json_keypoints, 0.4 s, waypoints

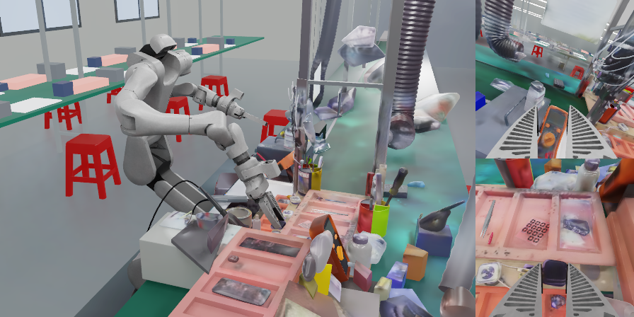R 618 -364 119, 52 1 -85, 2 -100 0, 45. L 356 315 262, 94 3 -35, 14 -94 30, 55. Camera 964 -1731 859, -32 88 -34, 94 34 0
{"right": {"points": [554.7, -365.6, 221.4, 616.9, -331.7, 119.2, 618.4, -396.4, 119.2]}, "left": {"points": [243.2, 311.1, 303.3, 361.0, 279.3, 273.0, 350.4, 350.0, 250.2]}}

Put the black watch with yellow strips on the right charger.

{"right": {"points": [554.2, -366.8, 218.1, 615.4, -337.3, 115.5, 617.1, -392.2, 115.4]}, "left": {"points": [243.2, 311.0, 303.3, 361.1, 278.7, 273.2, 350.3, 350.3, 250.1]}}
